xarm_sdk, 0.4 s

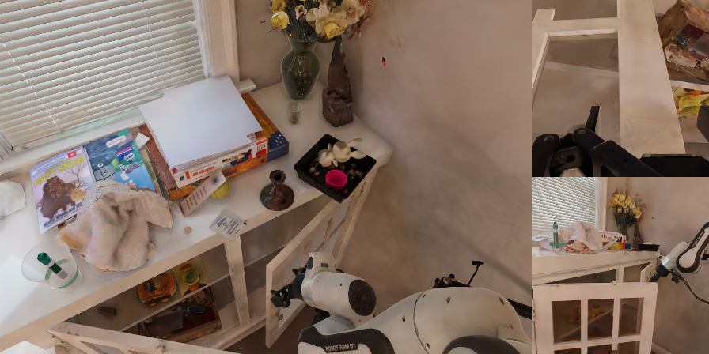R 540 -301 180, 58 2 -81, -1 100 2, 88. Camera 307 4 1153, 45 -43 -78, -69 -72 1
arm.set_servo_cartesian([539.8, -300.6, 179.5, 178.8, 35.5, 179.8])
arm.set_gripper_position(848)

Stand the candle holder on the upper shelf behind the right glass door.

arm.set_servo_cartesian([538.8, -284.1, 223.5, 172.6, 24.6, 155.4])
arm.set_gripper_position(850)
